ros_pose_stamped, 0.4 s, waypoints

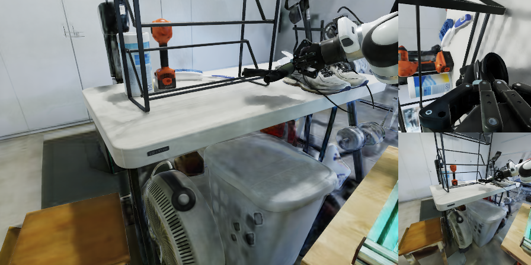R 465 -123 106, 89 19 -41, -38 -15 -91, 3. Camera 57 636 255, 67 -60 -44, -67 -74 -1
pose: {position: {x: 0.4645, y: -0.1231, z: 0.1062}, orientation: {x: -0.668, y: 0.506, z: -0.357, w: 0.411}}
gripper: {position: 0.0032}

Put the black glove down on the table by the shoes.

pose: {position: {x: 0.4511, y: -0.1439, z: 0.0759}, orientation: {x: -0.687, y: 0.494, z: -0.353, w: 0.399}}
gripper: {position: 0.0000}
